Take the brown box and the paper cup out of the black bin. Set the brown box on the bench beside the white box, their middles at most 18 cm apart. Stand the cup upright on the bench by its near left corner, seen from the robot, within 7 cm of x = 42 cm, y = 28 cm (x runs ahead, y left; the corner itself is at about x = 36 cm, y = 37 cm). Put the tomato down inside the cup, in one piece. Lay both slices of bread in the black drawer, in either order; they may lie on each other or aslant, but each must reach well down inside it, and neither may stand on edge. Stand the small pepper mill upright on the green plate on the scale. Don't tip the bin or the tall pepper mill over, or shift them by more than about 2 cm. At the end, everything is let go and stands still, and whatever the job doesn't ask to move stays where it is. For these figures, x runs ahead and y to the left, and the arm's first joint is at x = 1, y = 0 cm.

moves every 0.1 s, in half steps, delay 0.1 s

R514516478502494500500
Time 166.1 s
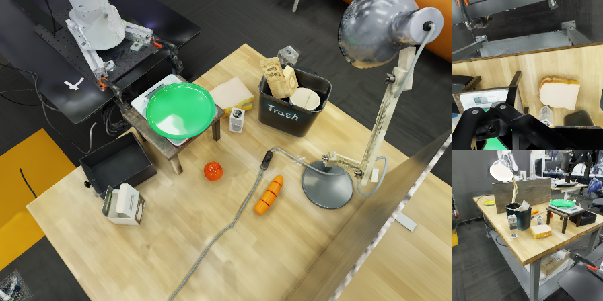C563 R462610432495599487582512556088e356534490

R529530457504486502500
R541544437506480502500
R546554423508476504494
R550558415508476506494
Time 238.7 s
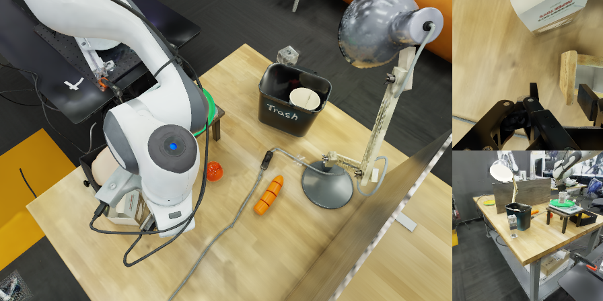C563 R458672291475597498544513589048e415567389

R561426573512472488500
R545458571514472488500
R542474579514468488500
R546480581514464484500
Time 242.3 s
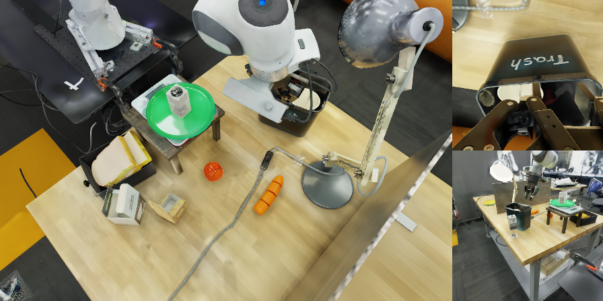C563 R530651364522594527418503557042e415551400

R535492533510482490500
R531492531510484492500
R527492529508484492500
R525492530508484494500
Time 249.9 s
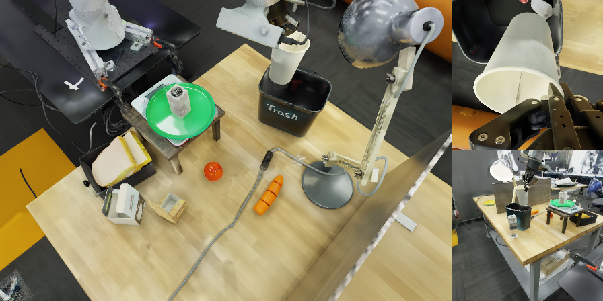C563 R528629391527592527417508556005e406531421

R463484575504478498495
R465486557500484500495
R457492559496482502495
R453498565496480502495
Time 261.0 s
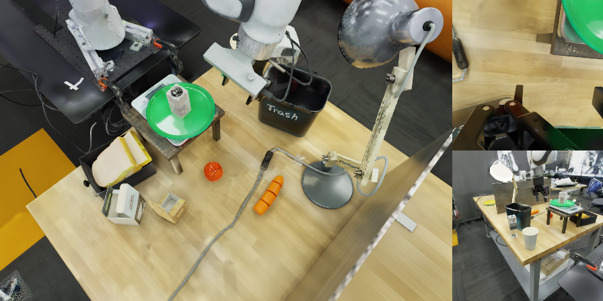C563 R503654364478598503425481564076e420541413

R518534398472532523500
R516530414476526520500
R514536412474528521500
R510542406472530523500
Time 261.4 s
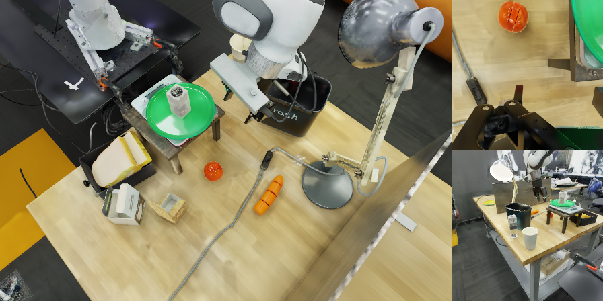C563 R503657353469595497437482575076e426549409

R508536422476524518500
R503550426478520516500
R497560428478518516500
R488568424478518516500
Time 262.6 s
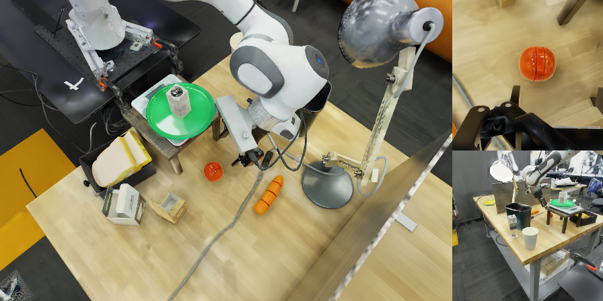C563 R496677335452587491461488591081e438569402

R499520474488502508500
R499520474488502508500
R499520474488502508500
R500516476488502506500
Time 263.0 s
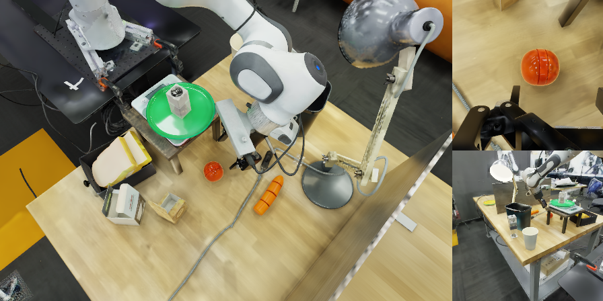C563 R495680334450586491463488592081e439571402

R504510478488500506500
R506506480490498506500
R508502480490498506500
R506502480490498504500
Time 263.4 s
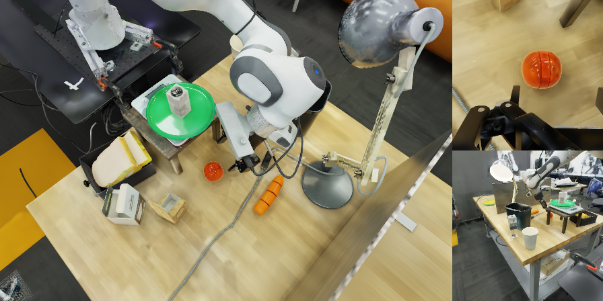C563 R494681333450586491464489593081e439572401

R506502480490498504500
R506504486492498504500
R504504490
R502504496
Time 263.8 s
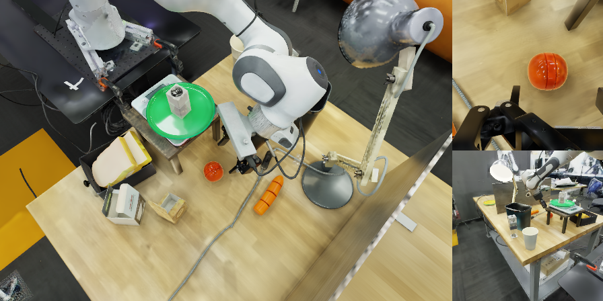C563 R495681331448585487464492593081e440573402

hold
hold
hold
hold
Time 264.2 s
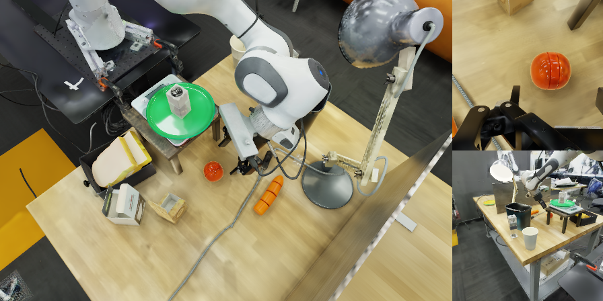C563 R495682330448584486463492593081e441575402

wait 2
R486520500
R476536498
R468548497
R470552495
R474548495
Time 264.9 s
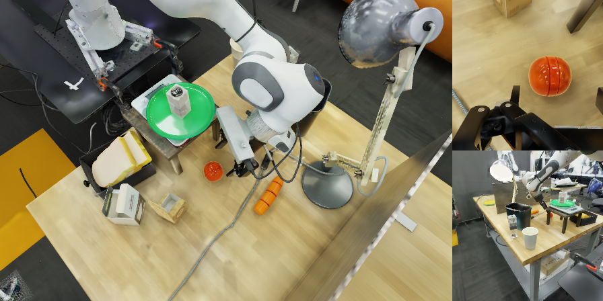C563 R492685330446583487464491593081e441575401

R482540496
R486532496
R490526498
R492524498
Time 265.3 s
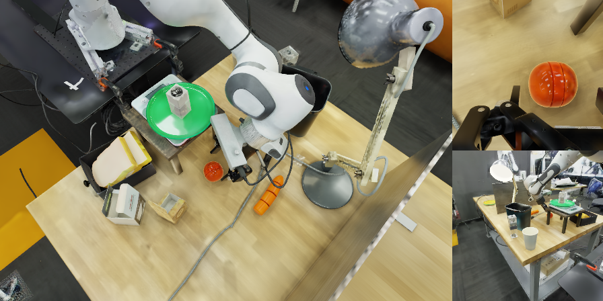C563 R489690329446583488464491593081e440577400

R492524498
R494520498
R494518498
R494518498
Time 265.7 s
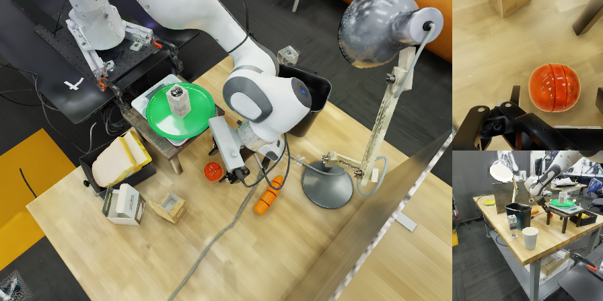C563 R488692329446583487464491593081e440577400

R496516500
R498514500
R500512500
R500510500
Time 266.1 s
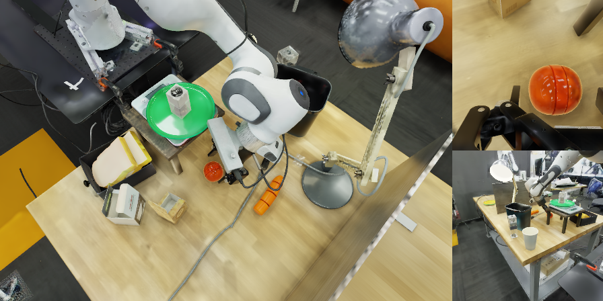C563 R487693329446583487464491593081e439577399

R500508500
R500508500
R498506502
R498502502
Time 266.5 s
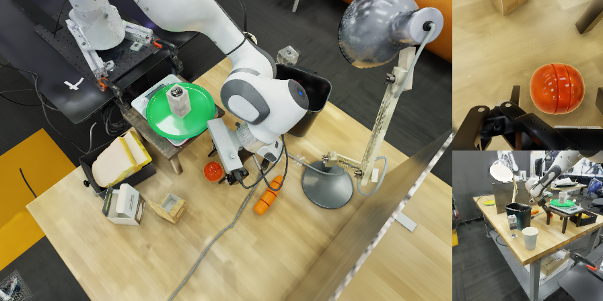C563 R487694329447584487464492593081e439577399

hold
R498494502
R500492502
R500492502
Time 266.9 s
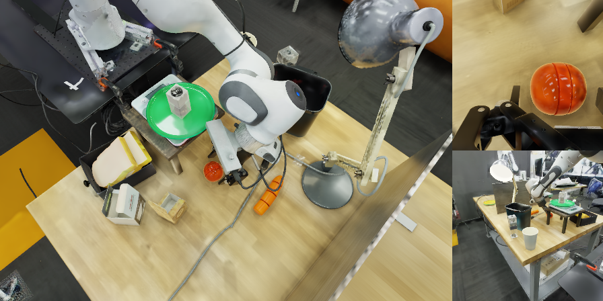C563 R487695329448584487464492593081e439577399

R500494502
hold
hold
hold
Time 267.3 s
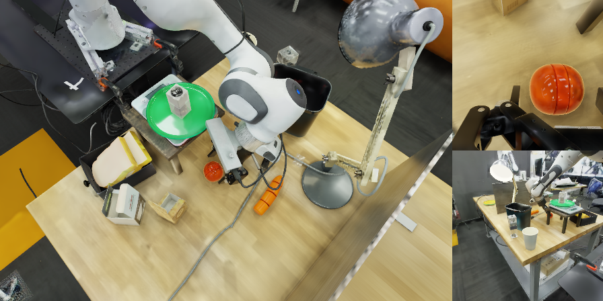C563 R487694329448584486463492593081e439576399

hold
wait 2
R500502500500500500460
R500502500500500500460
R500502500500500500460
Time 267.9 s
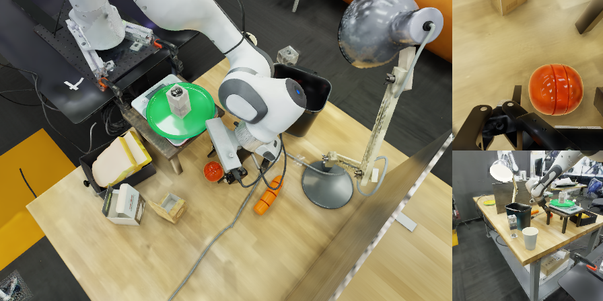C563 R487694329448584486463492593073e439576399

R500500500500500500460
R500500500500500500460
R500502500500500500460
R500502500500500500460
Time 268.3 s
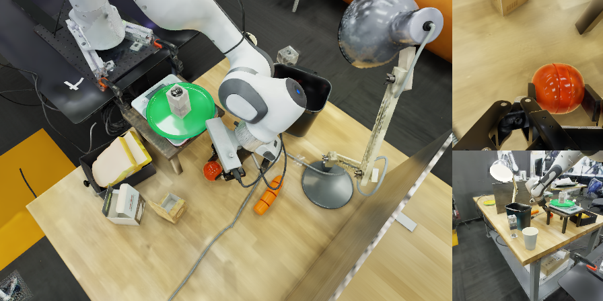C563 R487694329448584486463492593052e439576399

R500502500500500500460
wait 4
R508480502
R516456504
R536418511
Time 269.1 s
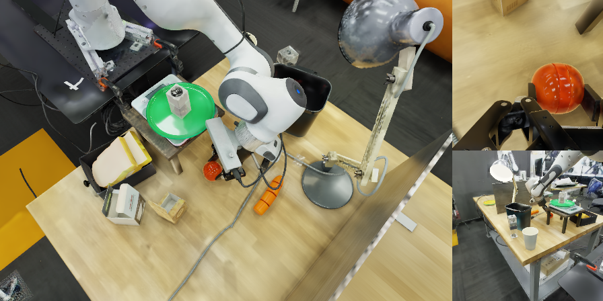C563 R487694329448584486463492593052e439575399

R550380517
R561358533502502496490
R567352547506504492490
R563360573508504486490
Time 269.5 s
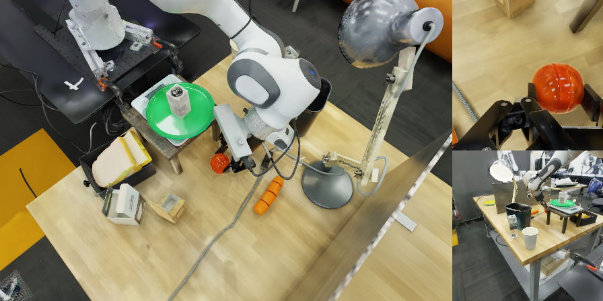C563 R494681331450585485463495593051e439571402

R558368591510504484490
R538394601510502484490
R520418606510504486490
R504442592508504490490
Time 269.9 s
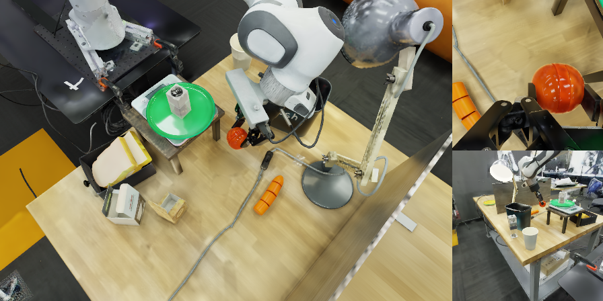C563 R505663341458590487463496593051e437560407

R500456590508504488490
R498464592506504486490
R500466590506504486490
R498464596506504486490
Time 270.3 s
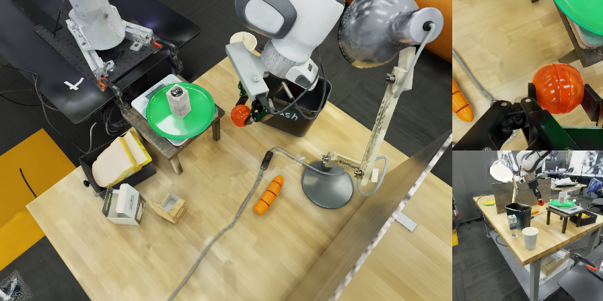C563 R507657354463592490464496593051e433551413

R498462600506504486490
R498462602506504484490
R496464604506502484490
R494468604504502484490
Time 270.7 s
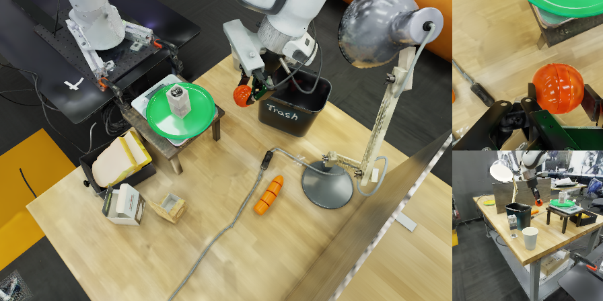C563 R509654368469595492465496594051e429543418

R494470602504504486490
R494476602504504486490
R494480602504504484490
R494484598504504484490
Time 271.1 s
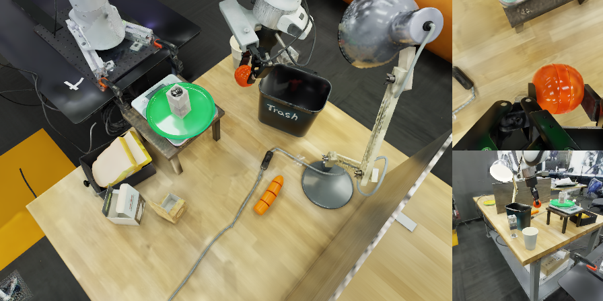C563 R510652383475597494465497594051e424537425

R492488598504504486490
R492490598504504486490
R494492594504504486490
R494498596504504484490
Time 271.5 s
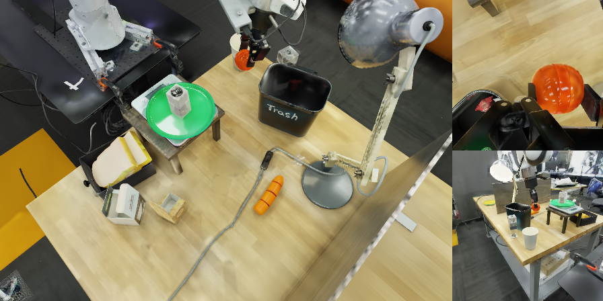C563 R510652397481598496466497594051e420532432

R496502596504504484490
R494504596504504486490
R496506596502504486490
R498506596502504486490
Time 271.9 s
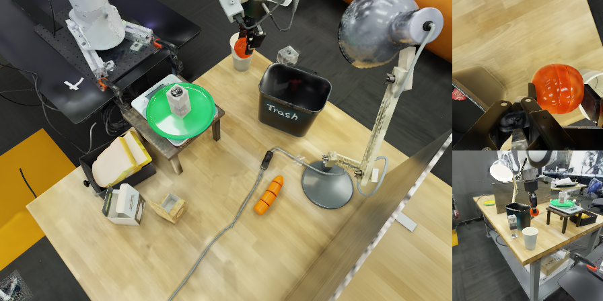C563 R510655412488599498467498594051e417529438

R498504592502502486490
R499498568502502488490
R499496556502502490490
R501494546502504490490
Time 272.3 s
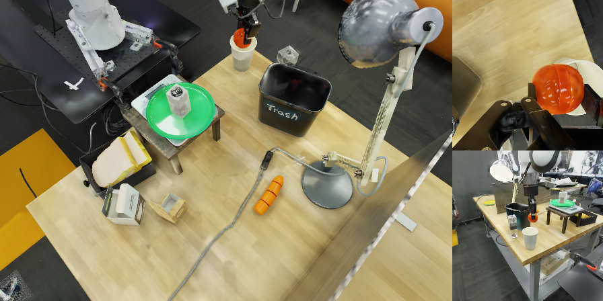C563 R509658425493600499467499594051e416527442

R503494542502504490490
R505494540502502492490
R505492536502502494490
R507490530502502494490
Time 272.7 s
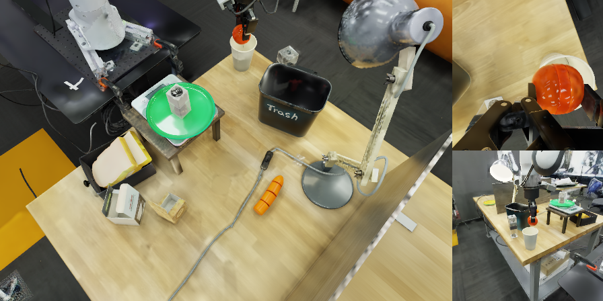C563 R508659430496600499468499595051e415526445

R509488526502502494490
R508488524502502494490
R508488524502502494490
R508488524502502494490
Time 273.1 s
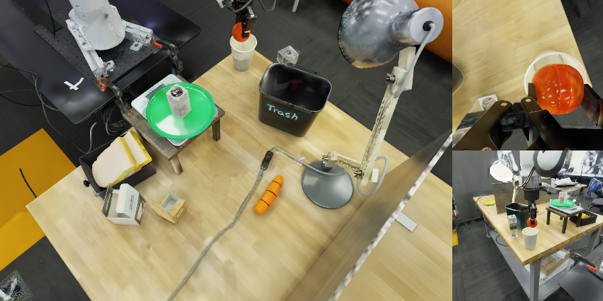C563 R508660434497600500468499595051e414526446

R508486518
R508486514
R508484508
R508484506
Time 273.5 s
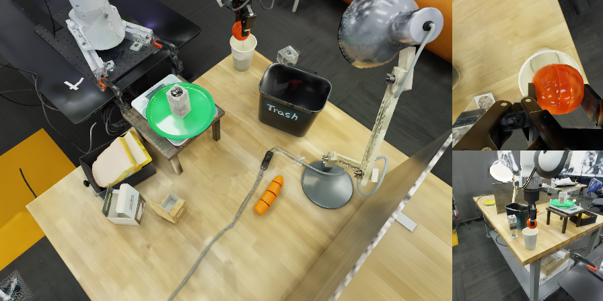C563 R508661435498600500468499595051e414525447

R508484506
R508484506
R508486506
R506488504
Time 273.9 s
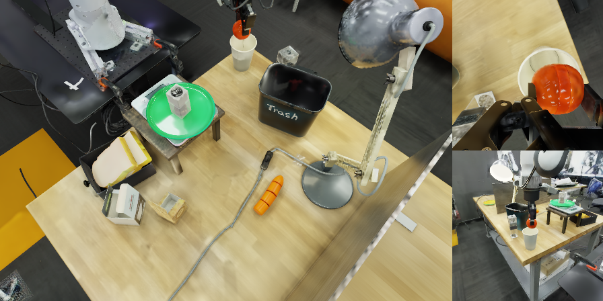C563 R509660436499600501469499595051e414525447

R502494502
hold
hold
R498504498
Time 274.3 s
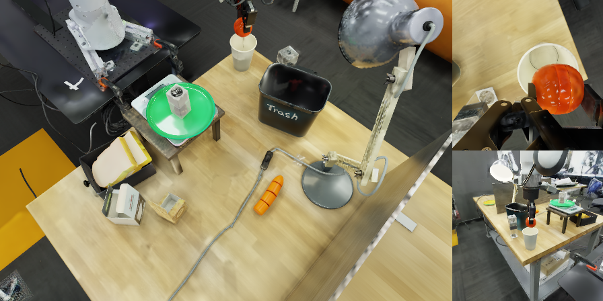C563 R510658437500600500470500595051e413525448

R498504498
R498502498
hold
hold
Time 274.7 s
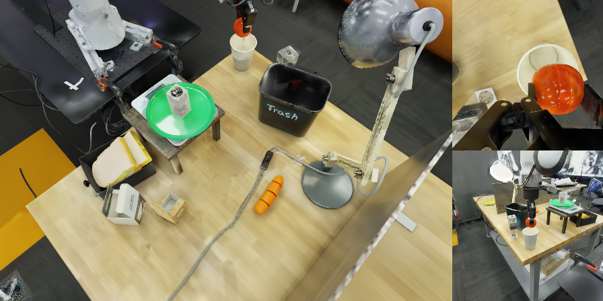C563 R509658437500600500469500595051e413525448

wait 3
R502522500
R504544498
R508560498
R512570496
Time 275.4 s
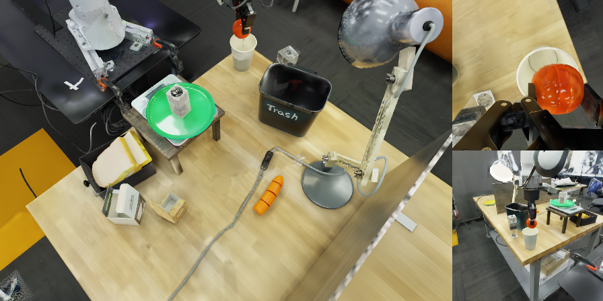C563 R509660436499600501468499595051e414525447

R514568500
R514562502
R516554504
R516544504
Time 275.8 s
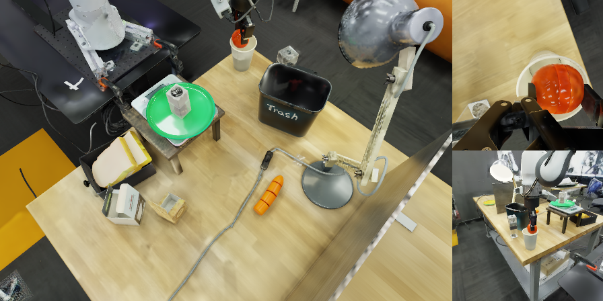C563 R508669436498600502468498595051e419528441

R516534504
R516528502
R518526502
R518524502
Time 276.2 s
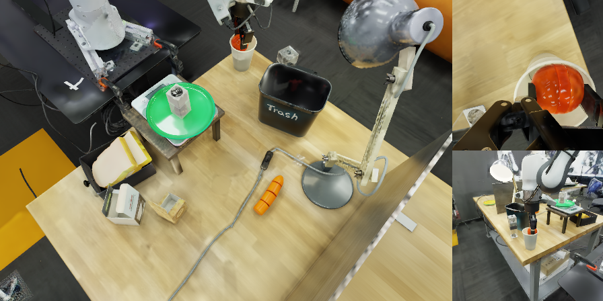C563 R508674436498600502468498595051e422530439

R518526502
R516524502
R514524504
R514520504
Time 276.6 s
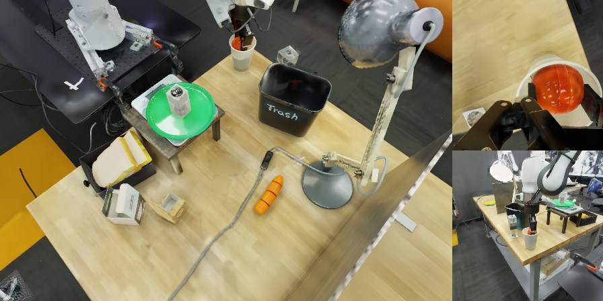C563 R508676435498600501468498595051e423531438

R514516504
R516510504
R516508504
R516508504
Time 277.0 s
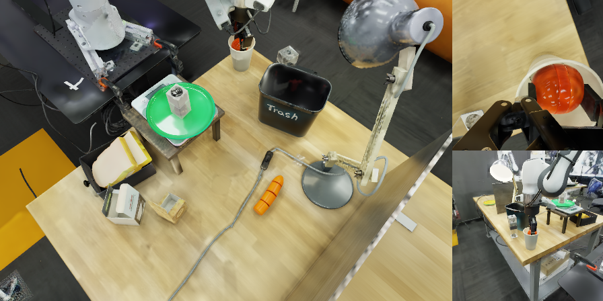C563 R508678436498600502468498595051e424532437

R516508504
R514508504
R510506502
R506504500
